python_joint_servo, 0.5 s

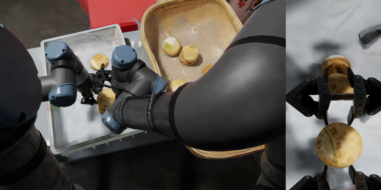R joints -39 -123 -113 -27 95 -32, 450 89 106, 1 15 -99, 99 -11 -1, 48. L joints -81 -113 -129 -31 81 -75, 462 194 107, -2 -16 -99, 99 -11 0, 45. Camera 72 -11 894, 45 0 -89, -2 -100 -1
right.servo_j([-0.675, -2.151, -1.969, -0.469, 1.662, -0.567])
right.gripper.move(0.048)
left.servo_j([-1.414, -1.974, -2.243, -0.546, 1.413, -1.310])
left.gripper.move(0.045)

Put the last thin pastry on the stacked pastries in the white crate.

right.servo_j([-0.669, -2.195, -1.959, -0.431, 1.663, -0.562])
left.servo_j([-1.401, -2.019, -2.254, -0.493, 1.412, -1.296])
